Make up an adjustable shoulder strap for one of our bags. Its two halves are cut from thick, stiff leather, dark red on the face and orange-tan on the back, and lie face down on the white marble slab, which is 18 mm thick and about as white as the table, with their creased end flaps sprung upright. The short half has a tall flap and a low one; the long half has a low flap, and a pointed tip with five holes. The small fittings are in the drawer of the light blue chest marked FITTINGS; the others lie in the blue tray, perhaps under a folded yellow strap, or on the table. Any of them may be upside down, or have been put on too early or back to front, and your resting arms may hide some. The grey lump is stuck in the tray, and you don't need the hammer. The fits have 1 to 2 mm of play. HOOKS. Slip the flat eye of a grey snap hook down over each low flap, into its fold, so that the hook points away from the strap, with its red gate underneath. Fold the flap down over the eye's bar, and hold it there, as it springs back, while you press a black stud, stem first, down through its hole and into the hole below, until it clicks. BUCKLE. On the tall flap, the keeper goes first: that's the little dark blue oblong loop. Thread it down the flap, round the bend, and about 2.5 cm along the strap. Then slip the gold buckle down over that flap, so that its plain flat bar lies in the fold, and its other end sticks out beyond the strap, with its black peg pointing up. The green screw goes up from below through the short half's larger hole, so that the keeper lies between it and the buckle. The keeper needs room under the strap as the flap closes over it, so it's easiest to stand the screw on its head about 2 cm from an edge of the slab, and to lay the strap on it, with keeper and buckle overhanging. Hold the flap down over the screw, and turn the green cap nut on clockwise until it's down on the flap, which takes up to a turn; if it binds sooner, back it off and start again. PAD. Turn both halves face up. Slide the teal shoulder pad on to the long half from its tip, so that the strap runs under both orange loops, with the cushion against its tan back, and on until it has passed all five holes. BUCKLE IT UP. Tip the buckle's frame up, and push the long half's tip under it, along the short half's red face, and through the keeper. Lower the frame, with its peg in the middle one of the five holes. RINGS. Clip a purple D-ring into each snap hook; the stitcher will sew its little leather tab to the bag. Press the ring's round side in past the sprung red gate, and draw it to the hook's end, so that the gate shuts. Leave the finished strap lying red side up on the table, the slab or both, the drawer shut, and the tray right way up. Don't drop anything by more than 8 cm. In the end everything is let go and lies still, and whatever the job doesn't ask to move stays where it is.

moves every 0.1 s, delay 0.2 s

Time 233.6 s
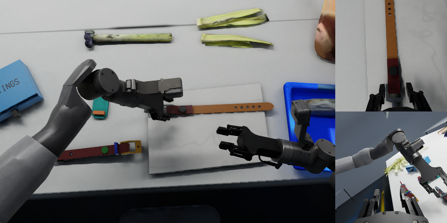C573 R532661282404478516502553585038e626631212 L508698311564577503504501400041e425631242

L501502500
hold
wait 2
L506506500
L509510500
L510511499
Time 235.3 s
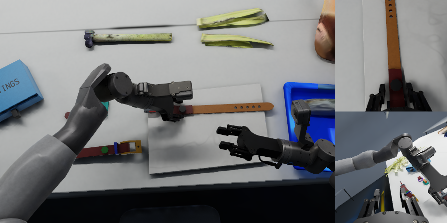C573 R532661282404478516502553585038e626631212 L516706312565576503503501400033e432635243

L500500500500500500489
L500500500500500500489
L500500500500500500489
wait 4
R488497502496505503500 L492499500
R476493504491511507500 L483499500
R470490501490511509500 L477498500
R470491501490511509500 L478498500
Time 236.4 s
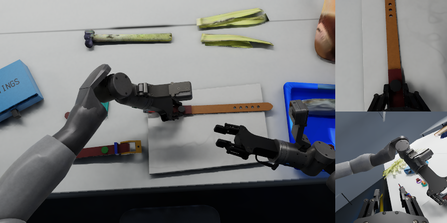C573 R529660283406476523505557582038e626632212 L514706312565576503504501400026e431635243

R470490503490511510500 L487483500
R470490502490510511500 L495469500
R471490502491510511500 L492463499499497495490
R472491502492510510500 L482467496498493492490
R480494500494506507500e490519499 L481480497498493494490
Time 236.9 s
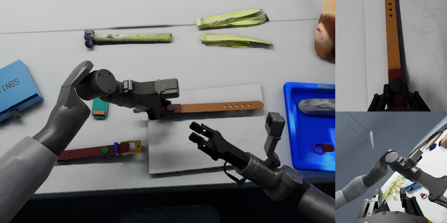C573 R515656286417468547511572568038e623638211 L506699311566575503505500400026e423632241

R480493501494506509500e486522500 L480484494497491492490
R476492505492510511500 L475484491495488489490
R469490503491510513500 L470485491494487487490
R469490503492510513500 L476485490494488486490
R482495501496506508500 L480485490494488486490
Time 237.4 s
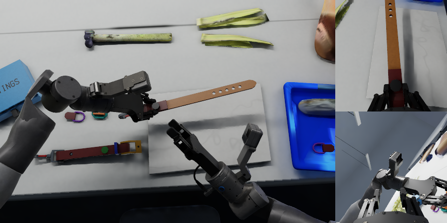C573 R503652288432464564509582556038e616648213 L495688308576564511521492403026e408633231

R493498498499501503500 L482485490494488487490
L485485489493489486490
L486485490493489486490
L487485490493490486490
L489484490492491485490e488509474
